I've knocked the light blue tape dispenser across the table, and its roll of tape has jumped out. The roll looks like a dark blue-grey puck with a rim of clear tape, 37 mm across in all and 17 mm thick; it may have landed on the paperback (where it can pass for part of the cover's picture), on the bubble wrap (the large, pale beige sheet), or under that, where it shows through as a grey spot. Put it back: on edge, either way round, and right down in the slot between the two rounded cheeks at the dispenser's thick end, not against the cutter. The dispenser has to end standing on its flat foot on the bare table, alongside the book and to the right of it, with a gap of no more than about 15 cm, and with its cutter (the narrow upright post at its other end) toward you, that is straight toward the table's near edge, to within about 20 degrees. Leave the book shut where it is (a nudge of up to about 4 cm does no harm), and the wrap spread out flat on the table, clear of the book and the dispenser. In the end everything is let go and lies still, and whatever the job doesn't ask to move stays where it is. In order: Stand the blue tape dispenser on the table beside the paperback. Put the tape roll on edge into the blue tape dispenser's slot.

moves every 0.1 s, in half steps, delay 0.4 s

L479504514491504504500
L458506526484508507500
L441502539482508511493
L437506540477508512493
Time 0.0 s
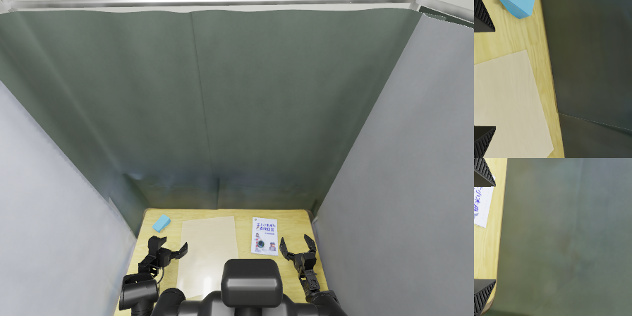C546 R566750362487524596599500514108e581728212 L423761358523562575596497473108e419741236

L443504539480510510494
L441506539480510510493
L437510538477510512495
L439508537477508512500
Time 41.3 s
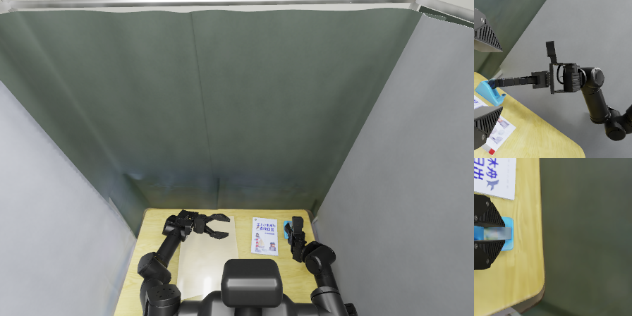C546 R572775382504567574600500494016e595744261 L491744365599506488489579440070e417731309

R499516496
R499510496
R500506498
R500506498
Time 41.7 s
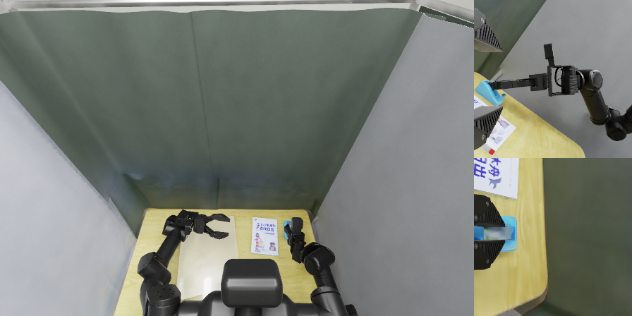C546 R572777382504567574600500494016e596744260 L491744365599506488489579440070e417731309

R501506496
R501506496
R500506498
R500506498
R500506498
R500506498
R500504498
R500504498
R500504498
R500504498
R500504498498500500514
R500504498498500500505
R500498500500500500510
R498496500500500500506
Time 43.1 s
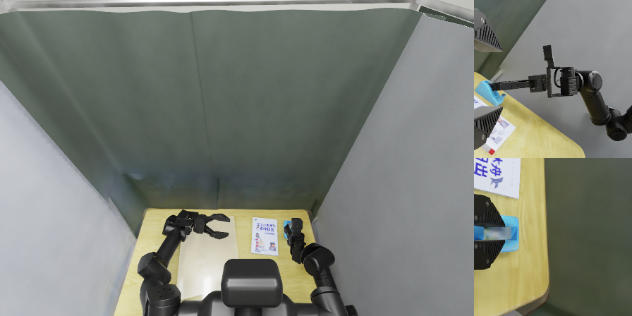C546 R572778382504568574600500494017e596744260 L491744365599506488489579440070e417731309

R498490498500500500516
R498480498500500500513
R500456500502500500532
R500438500504500501527
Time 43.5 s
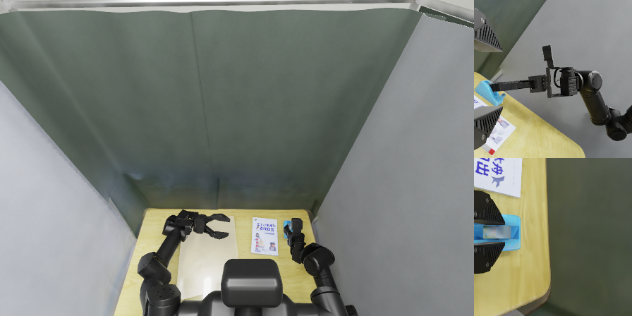C546 R572779382504569573600500495028e596744260 L491744365599506488489579440070e417731309

R502428498506502501540
R503426495506502501529
R502450500506502501519e505498513
R503474507504502501507e515494507
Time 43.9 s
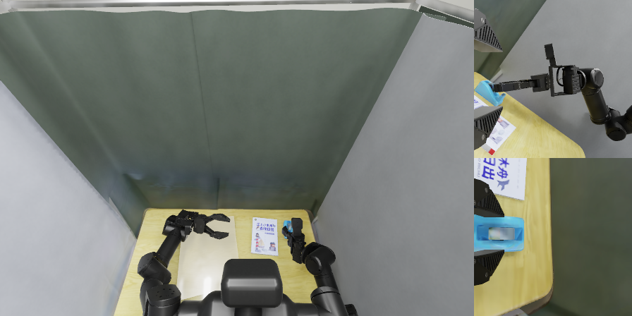C546 R572774380504570571600499495055e595744261 L491744365599506488489579440070e417731309

R504490503
R501490504
R503490505
R503492505
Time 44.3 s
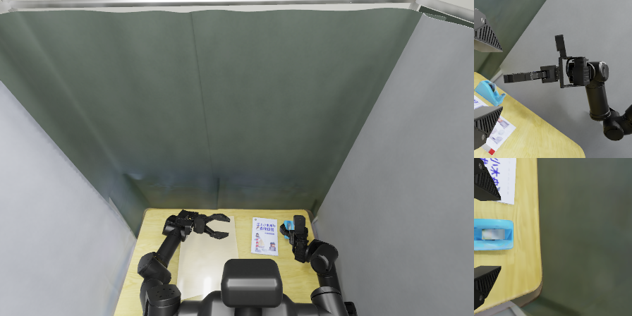C546 R572766378504569572600500495084e594745264 L491744365599506488489579440070e417731309

R501492504
R500494502
hold
hold
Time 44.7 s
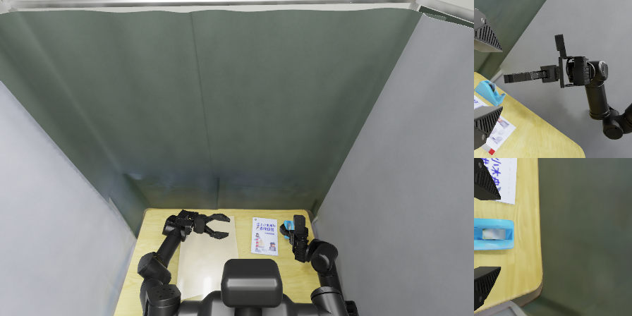C546 R572766379504569572600500495084e594745264 L491744365599506488489579440070e417731309

hold
hold
hold
hold
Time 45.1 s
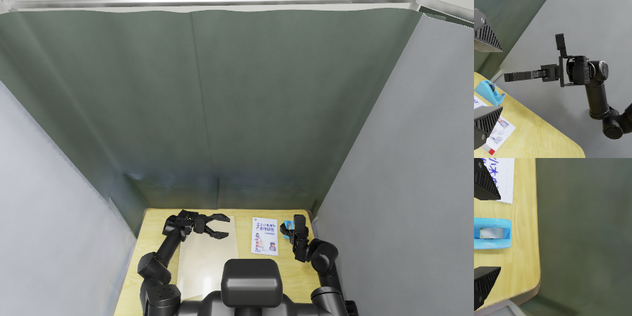C546 R572765379504568573600500494084e594745264 L491744365599506488489579440070e417731309

hold
hold
hold
hold
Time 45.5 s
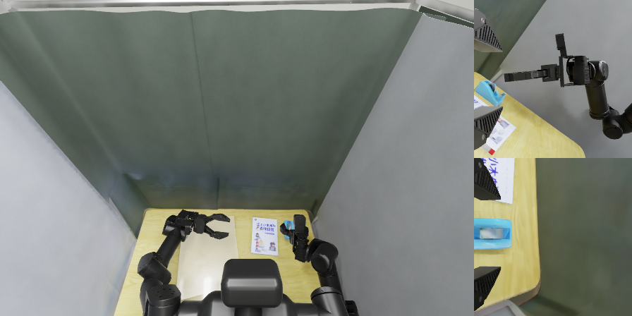C546 R572765379504568573600500495084e594745264 L491744365599506488489579440070e417731309

hold
hold
hold
hold
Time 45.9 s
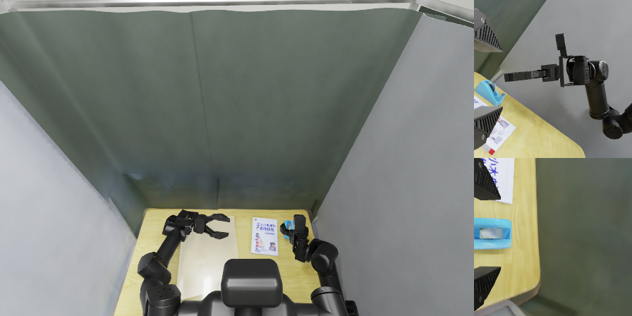C546 R572765379504568573600500494084e594745264 L491744365599506488489579440070e417731309

done
